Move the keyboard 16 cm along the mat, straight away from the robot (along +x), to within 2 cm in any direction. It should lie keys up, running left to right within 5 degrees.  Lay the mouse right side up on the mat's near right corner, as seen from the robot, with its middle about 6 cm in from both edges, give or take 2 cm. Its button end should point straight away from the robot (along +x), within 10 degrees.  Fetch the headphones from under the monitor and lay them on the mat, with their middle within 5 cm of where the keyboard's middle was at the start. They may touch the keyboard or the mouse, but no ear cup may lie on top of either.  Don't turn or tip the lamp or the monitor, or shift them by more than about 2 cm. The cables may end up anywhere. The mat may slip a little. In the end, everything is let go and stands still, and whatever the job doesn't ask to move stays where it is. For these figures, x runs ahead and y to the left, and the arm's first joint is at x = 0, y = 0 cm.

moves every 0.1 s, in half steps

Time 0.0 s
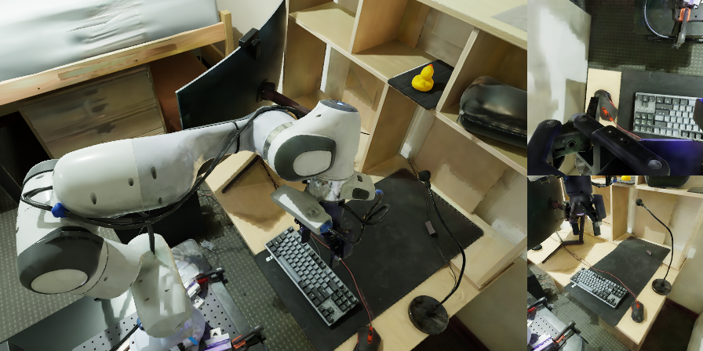C548 R532676344497594466442526577088e422612325

R496530512503500501500
R490558527507500502500
R485602548511502502500
R482632562516504503500
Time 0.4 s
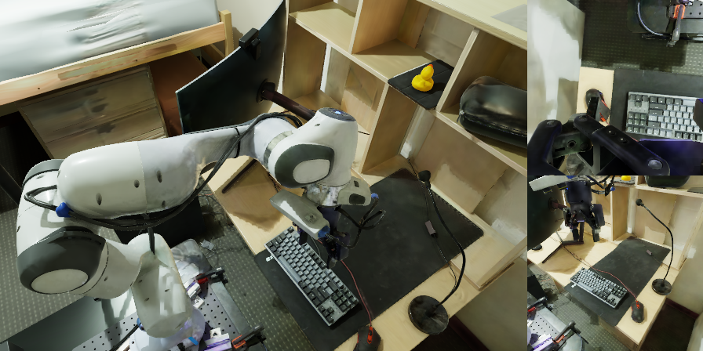C548 R531684348496595469441523577088e422612325

R476650570518504502500
R475658573518504502500
R473660573520506502500
R473660573520506503500
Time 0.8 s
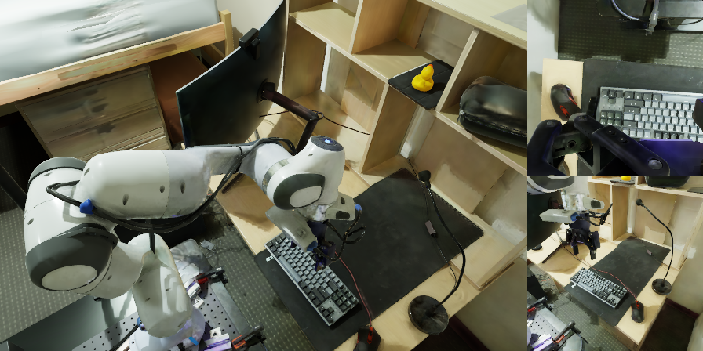C548 R528707358494597477441515579088e426611327

R473660573520506503500
R473658573520506503500
R476650570518506504500
R479642567517506505500
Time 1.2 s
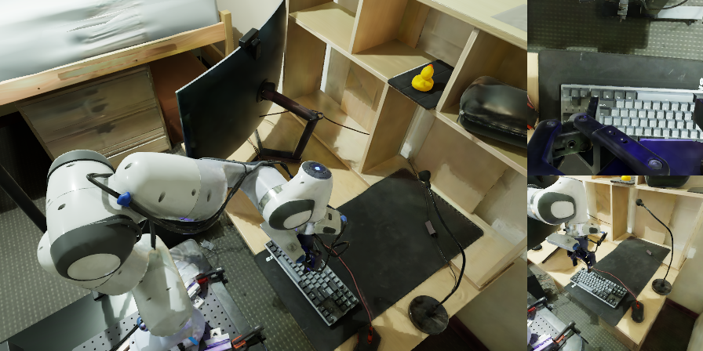C548 R523731368492599487441506581088e433610330

R483616555514506504500
R489594546511506502500
R495556529507506502500
R500526517504504501500
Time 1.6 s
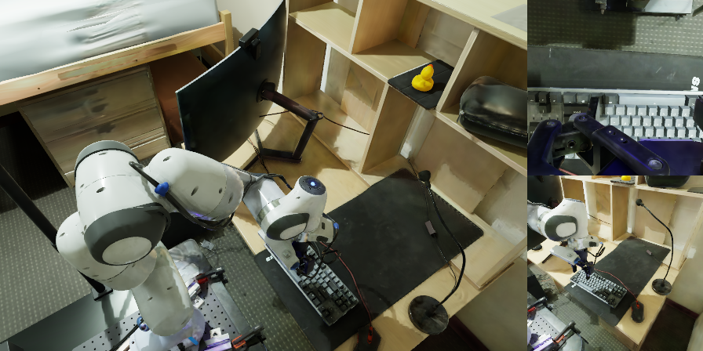C548 R521745374489599491442501582088e442609335

R503508509
R505498509
R505496509
R503496509
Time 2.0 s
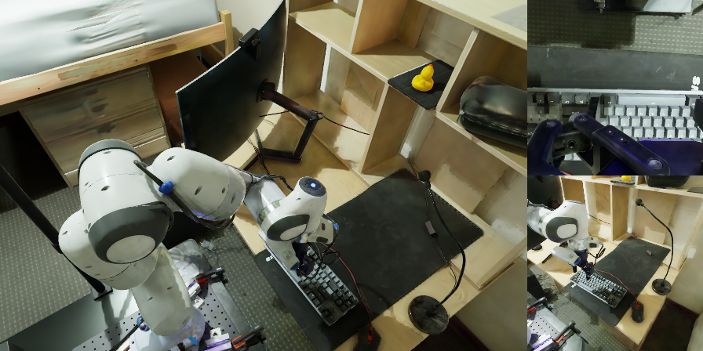C548 R521745375489599492443501582088e443610336

R503496508
R501496504
R503496501
hold
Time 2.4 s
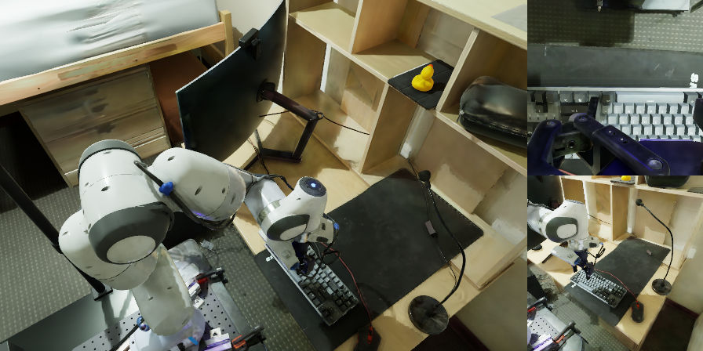C548 R522745375490599492443500582088e443610335

hold
hold
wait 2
R497528497504500492500
R497558492508502487500
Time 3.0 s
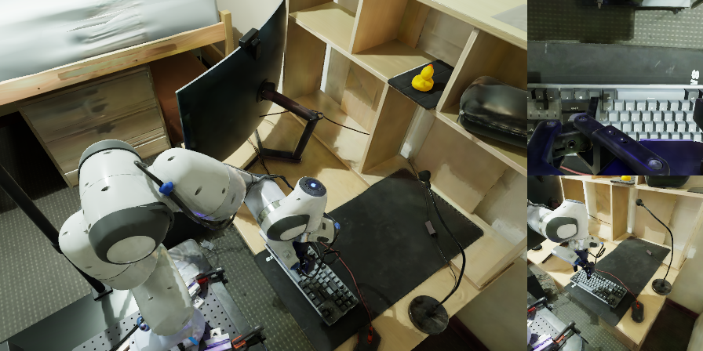C548 R523746376492599494444500583088e444610336

R493606486511502477500
R487644475513502472500
R484658472514500467500
R484660467515498465500
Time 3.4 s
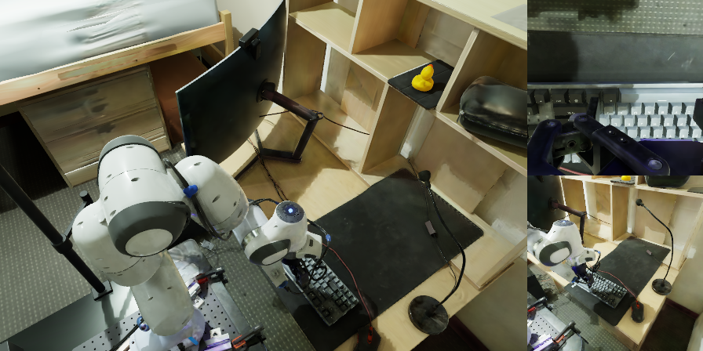C548 R523762375508600503445502584088e452611340

R488640472515498471500
R493622479515498478500
R499604490516498484500
R502592499517496488500
